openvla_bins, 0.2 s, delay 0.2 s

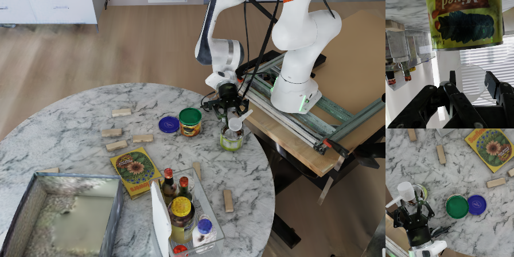R 149 -17 1263, 10 83 -56, 99 -14 -3, 47. Camera 1018, 0 -68 -73

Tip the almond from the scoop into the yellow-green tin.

128 128 128 127 128 128 19
